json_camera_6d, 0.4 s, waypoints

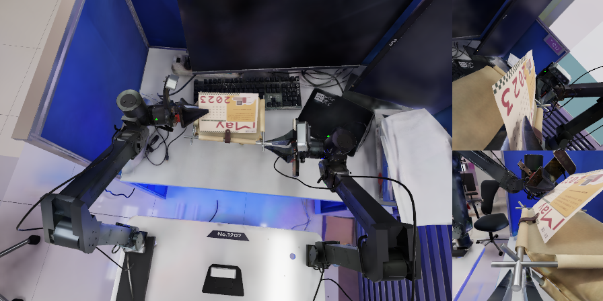R 121 -16 694, -100 -9 2, 9 -94 34, 8. L -61 -109 670, 99 -11 4, 9 48 -87, 11. Camera 906, 1 -30 -96
{"right": {"position": [0.121, -0.016, 0.694], "rotation": [0.012, -0.337, -0.942, 0.095, -0.937, 0.336], "gripper": 0.008}, "left": {"position": [-0.061, -0.109, 0.670], "rotation": [-0.082, -0.869, -0.488, 0.087, 0.481, -0.872], "gripper": 0.011}}

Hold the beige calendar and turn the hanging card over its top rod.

{"right": {"position": [0.121, -0.016, 0.694], "rotation": [0.011, -0.337, -0.941, 0.096, -0.937, 0.337], "gripper": 0.000}, "left": {"position": [-0.109, -0.104, 0.669], "rotation": [-0.082, -0.870, -0.487, 0.087, 0.480, -0.873], "gripper": 0.040}}
